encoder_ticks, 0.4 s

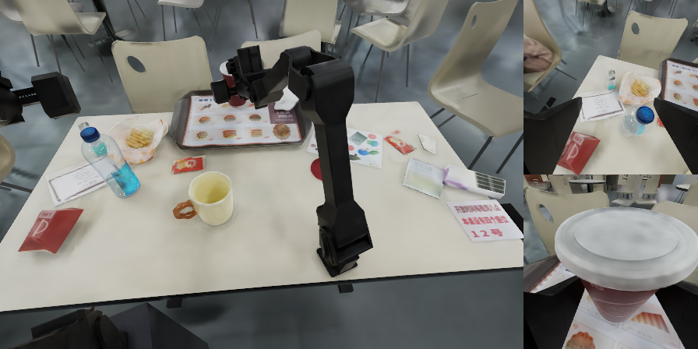R joints 2 122 75 22 0 0, 587 -211 89, 90 3 -43, 3 -100 0, 72. L joints 0 71 74 -43 0 -1, 359 229 271, 76 0 -65, 1 -100 1, 86. Camera -126 -2 547, 58 -24 -78, -38 -92 0
2069,3441,2896,2303,2045,2051,72,2047,2858,2886,1559,2047,2037,86

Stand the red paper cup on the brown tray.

2069,3464,2882,2342,2043,2050,70,2047,2858,2886,1559,2047,2037,86
